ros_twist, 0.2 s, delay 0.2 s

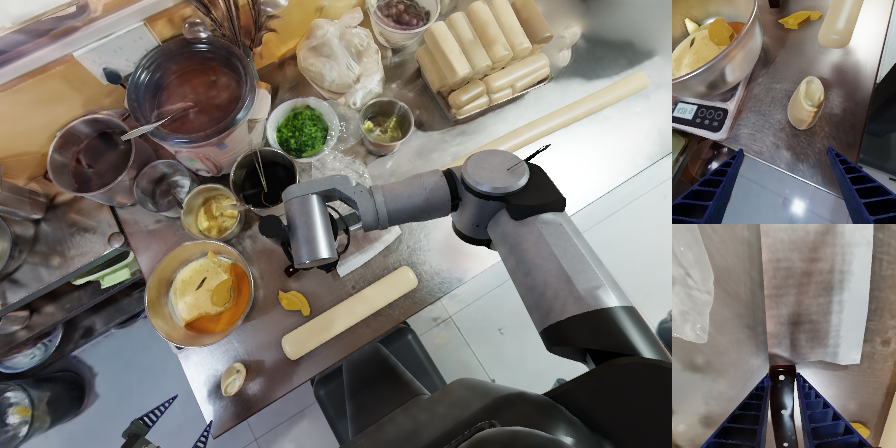R 344 -67 26, 0 -9 -100, -100 1 0, 27. L 189 316 80, 38 -62 -68, -91 -38 -16, 84. Camera 230 -40 772, 20 -12 -97, -51 -86 0

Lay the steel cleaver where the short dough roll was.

right_twist: {linear: {x: -0.044, y: -0.213, z: 0.041}, angular: {x: -0.01, y: -0.01, z: 0.00}}
right_gripper: {position: 0.000}
left_twist: {linear: {x: 0.000, y: 0.000, z: 0.000}, angular: {x: 0.00, y: 0.00, z: 0.00}}
left_gripper: {position: 0.085}
